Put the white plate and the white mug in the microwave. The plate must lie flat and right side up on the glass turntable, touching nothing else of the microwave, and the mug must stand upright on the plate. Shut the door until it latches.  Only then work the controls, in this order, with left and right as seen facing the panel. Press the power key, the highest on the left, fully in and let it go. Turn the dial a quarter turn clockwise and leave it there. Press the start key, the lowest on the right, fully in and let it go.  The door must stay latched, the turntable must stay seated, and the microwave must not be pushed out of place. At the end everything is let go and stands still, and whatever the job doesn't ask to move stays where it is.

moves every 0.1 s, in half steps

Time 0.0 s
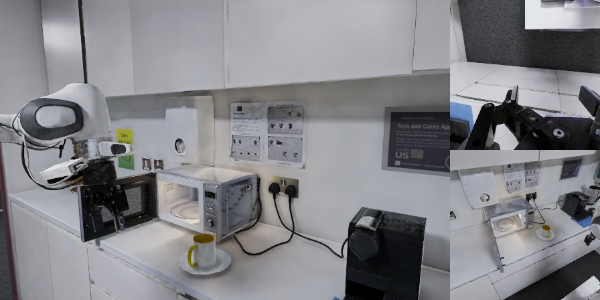C507 R433572410518598486421522558088e326519347

R506518525500492491493
R512536548497482483493
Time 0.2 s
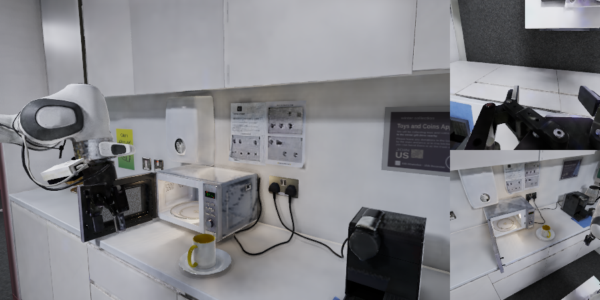C507 R433572412519597487421523557083e326519347

R521564585495470469484
R528584609492460456490
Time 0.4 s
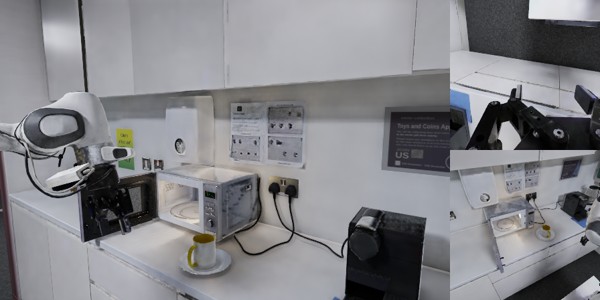C507 R434575416524596488419527552078e326519347

R531598626493454450482
R530606632492452447490
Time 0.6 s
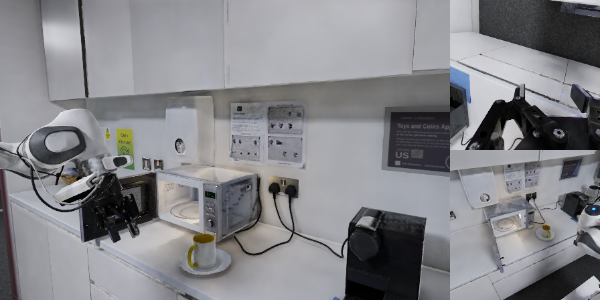C507 R437584428541591490418541539064e328517348

R531606635492450447483
R530606636491450449492
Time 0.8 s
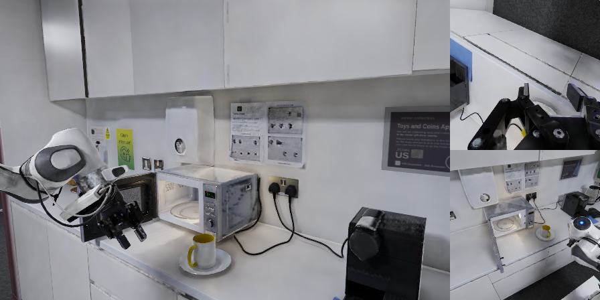C507 R440591439555584495420554527055e329515352

R532606637493450450485
R535608636492452452493
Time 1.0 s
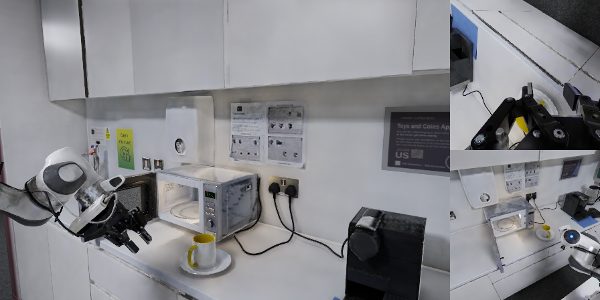C507 R442598449567574501427566516047e331511360

R536612637490452455488
R536616643491452458494
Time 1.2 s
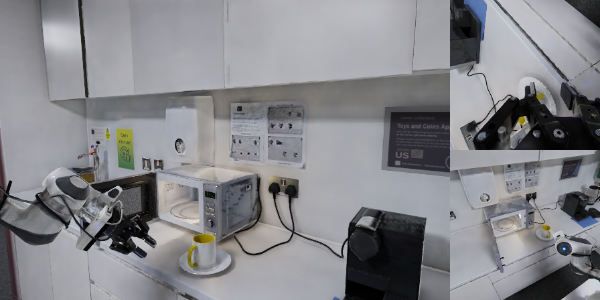C507 R444606457576564506435576505040e334507373

R536610648494452462492e655462667
R538604658496452463500e685476646
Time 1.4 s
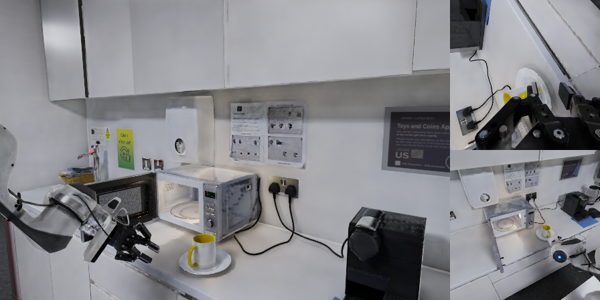C507 R446612463581557512443582495036e341505384

R534590647499458469495e680488619
R531578635501464474500e664500603
